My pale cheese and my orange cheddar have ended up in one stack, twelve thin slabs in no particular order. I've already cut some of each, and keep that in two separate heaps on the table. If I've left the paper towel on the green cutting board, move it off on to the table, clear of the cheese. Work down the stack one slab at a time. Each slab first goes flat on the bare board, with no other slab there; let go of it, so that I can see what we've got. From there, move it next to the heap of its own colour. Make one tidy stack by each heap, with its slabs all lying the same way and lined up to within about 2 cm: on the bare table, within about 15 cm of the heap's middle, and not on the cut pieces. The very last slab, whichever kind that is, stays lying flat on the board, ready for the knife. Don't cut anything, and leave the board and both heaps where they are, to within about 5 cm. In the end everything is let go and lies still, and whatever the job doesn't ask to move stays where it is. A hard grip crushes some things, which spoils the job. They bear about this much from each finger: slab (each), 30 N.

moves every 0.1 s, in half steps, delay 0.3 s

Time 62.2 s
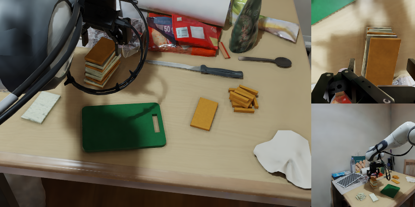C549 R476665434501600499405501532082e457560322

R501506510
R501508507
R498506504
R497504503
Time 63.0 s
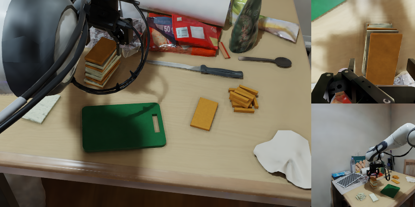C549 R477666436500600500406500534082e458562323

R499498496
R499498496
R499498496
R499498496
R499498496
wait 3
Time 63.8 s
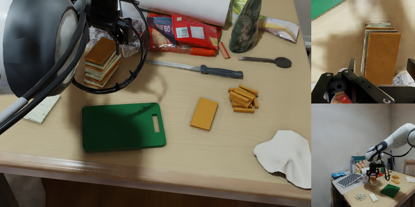C549 R477665436500600500406499534082e458562323

R500498500500504500500
R501500502499510498500
R501500502499510498500
R500502503500506500500
R500504503500504500460
R501504502500502500460
R501504502500502500460
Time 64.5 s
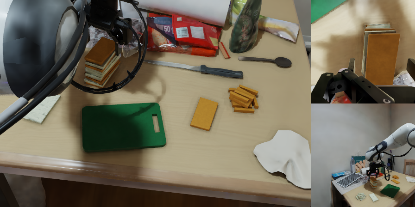C549 R477665436499600500407500537082e458562323

R501504504502502499464
R501504504502500499475
R500504503502500499485
R500504503502500499486
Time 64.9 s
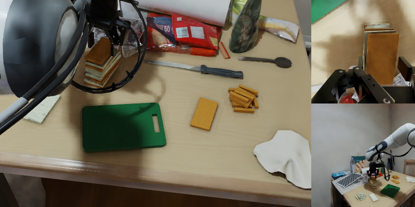C549 R477665436499600499408500538053e458562323

R500504503502500499486
R500504503
R501504504
R503504503
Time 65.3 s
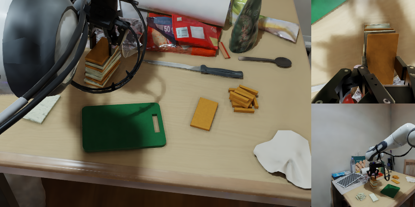C549 R477665436500600499408500539047e458562323

R503504503
R503504503
R501504504
R500504503
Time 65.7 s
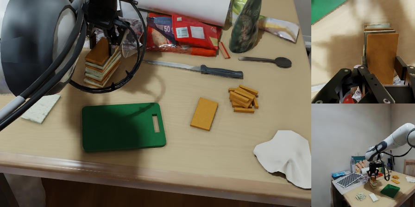C549 R477665436500600499408500539047e457562323

R500504503
R500492503
R500480503
R501464502
R501446502
R499442498
R495442494
R494452487
R493464482494500502490
R493470480491500502490
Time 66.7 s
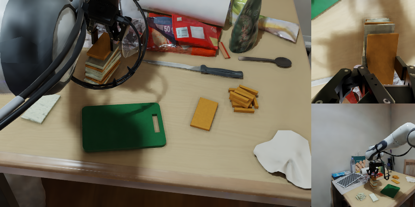C549 R478662438501600502408500539047e457562323

R492474478491500502490
R492474478491500502490
R492474481493500501490
R493476482494500502490
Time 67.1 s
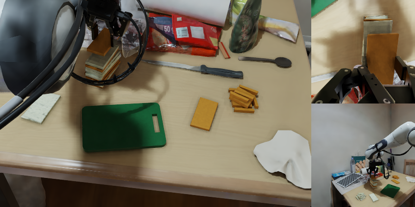C549 R478660439501600503408500539047e457561323

R494480487
R498490491
R498498494
R500506497
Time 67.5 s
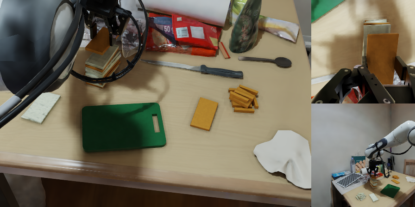C549 R477658437500600500408500539047e457560322

R500508497
R499506498
R500506500
hold
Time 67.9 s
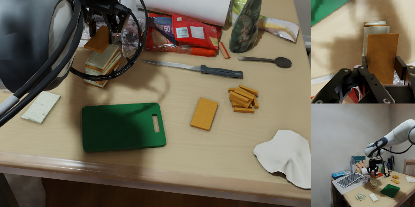C549 R477656436500600500408500539047e457559322

hold
hold
hold
hold
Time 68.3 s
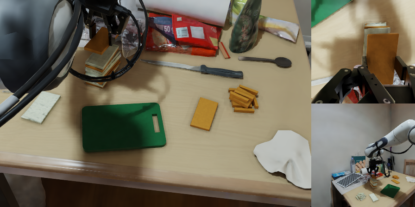C549 R477657436500600499408500539047e457559322

hold
hold
hold
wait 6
R504502486
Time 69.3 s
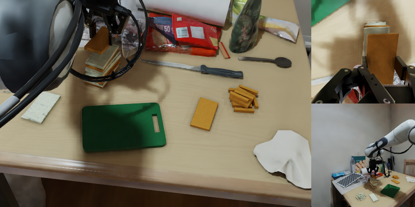C549 R477657436500600500408500539047e457559322

R511502473
R523504434
R535502398500496500490
R545504361
R551506333497492500490
R547522325497492500490
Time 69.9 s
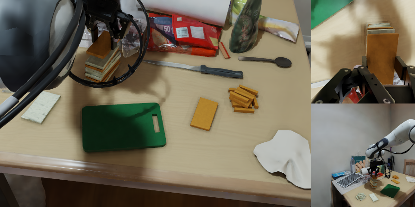C549 R479659434500600501408500540047e458556320

R544538328497492500490
R535552348499492498490
R530560368500492500490
R522560398500492500490
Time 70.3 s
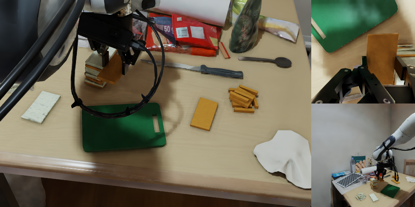C549 R487664415500600500408500540047e460545312

R518558422500492500490
R511548451500492500490
R508542475501494502490
R506532492503494500490
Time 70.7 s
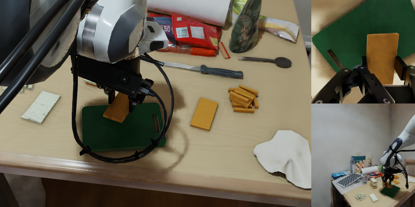C549 R491675398500600499408500539047e461539308

R507528499503494500490
R507518502500494500490
R505510503
R507506505
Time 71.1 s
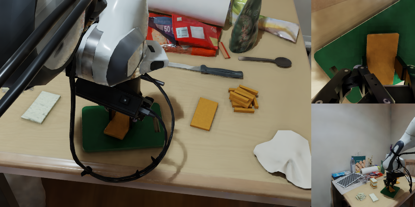C549 R492681393500600500408500538047e462540308

R507506505
R507506505500494500535
R507506505500494500535
R507506505500496500535
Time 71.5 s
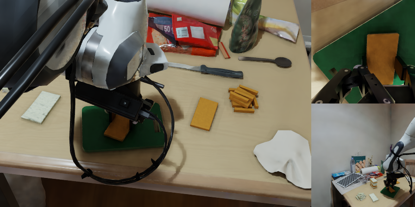C549 R492682392500600500408500538047e462540308

R505504506500498500525
R505500506500500500515
R504498505500500500505
hold
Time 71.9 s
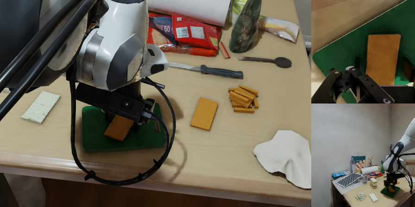C549 R492683392500600500407500536072e462541309

hold
hold
R499498496
R497498497
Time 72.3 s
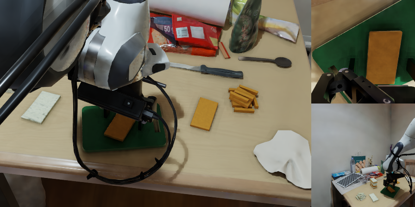C549 R493683393500600500407500535081e463541309

R497498497
R497498497
R497484497
R497470497
R497450497
R498432494
R496432493
R497440490
R494460487
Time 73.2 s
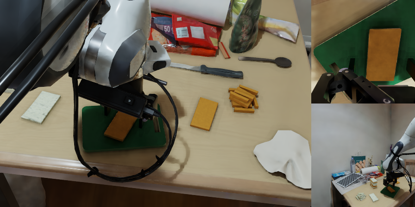C549 R493681394500600500407500536081e463541309

R494478484
R494488484
R494492484
R494492484
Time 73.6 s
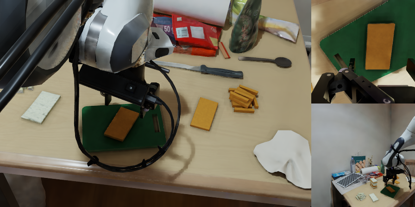C549 R493674395499600501407499536081e462537306

R496492485
R495490488
R498492491
R501494494
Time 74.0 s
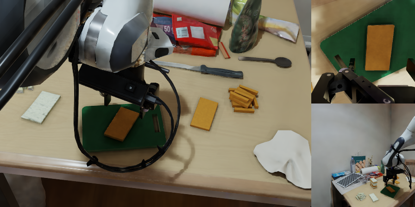C549 R493674394499600500407499536081e462537305

hold
hold
R503504503
R503504503
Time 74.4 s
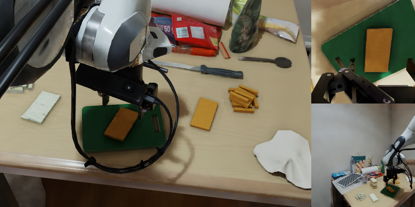C549 R492672393499600500407499536081e461536304

R501502504
R501502504
R501502504
R501502504
